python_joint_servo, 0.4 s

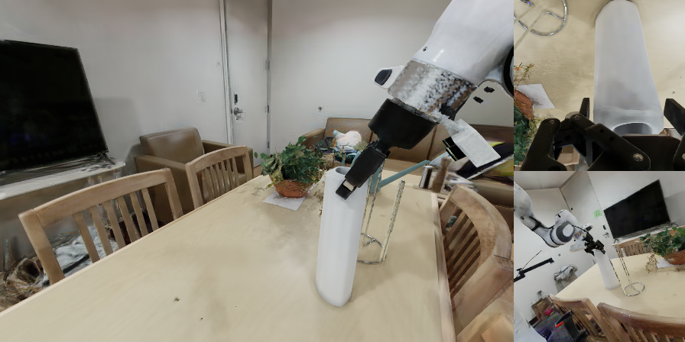R joints 8 2 7 -145 0 173 -4, 544 153 248, 41 11 -91, -28 96 0, 83. Camera 358 506 424, 75 -55 -36, -60 -80 -1
arm.servo_j([0.141, 0.034, 0.129, -2.536, 0.006, 3.015, -0.062])
arm.gripper.move(0.083)

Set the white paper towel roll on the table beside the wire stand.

arm.servo_j([0.158, -0.209, 0.120, -2.584, 0.078, 2.819, -0.110])
arm.gripper.move(0.084)
